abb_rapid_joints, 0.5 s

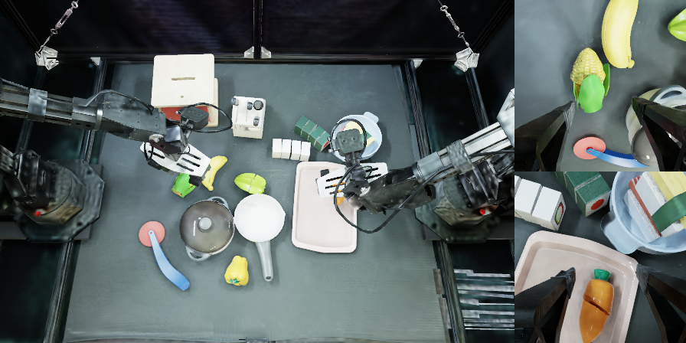R joints 14 1 46 -46 59 122, 66 -196 54, 62 6 -78, 20 -97 9, 60. L joints 8 -4 37 0 50 -56, 40 166 74, 0 -10 -100, -44 -89 9, 60. Camera -303 7 900, 40 -1 -92, 0 -100 1
T_ROB_R: MoveAbsJ [13.7,1.0,46.3,-46.4,58.8,122.1], vmax, fine, tool0;
T_ROB_R: g_MoveTo 59.8;
T_ROB_L: MoveAbsJ [8.0,-4.2,37.2,-0.4,50.3,-55.5], vmax, fine, tool0;
T_ROB_L: g_MoveTo 59.8;

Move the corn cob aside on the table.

T_ROB_L: MoveAbsJ [9.4,-2.0,33.4,0.3,57.5,-59.4], vmax, fine, tool0;
